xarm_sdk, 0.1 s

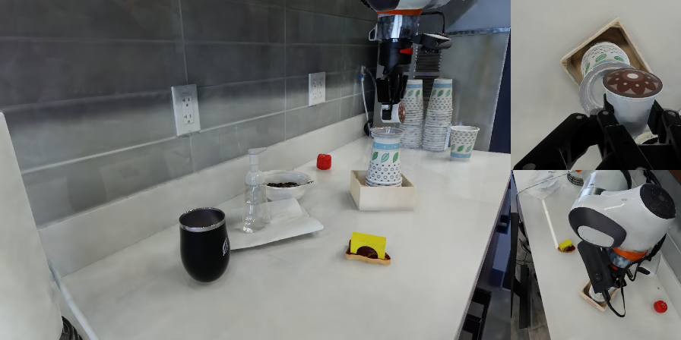R 517 -225 232, 0 -1 -100, -19 98 -1, 35. Camera 67 528 368, 76 -57 -31, -61 -79 -4
arm.set_servo_cartesian([516.8, -225.3, 232.0, -179.6, 0.0, -168.8])
arm.set_gripper_position(333)

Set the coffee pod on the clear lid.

arm.set_servo_cartesian([527.1, -232.5, 228.7, -180.2, -0.1, -167.9])
arm.set_gripper_position(0)
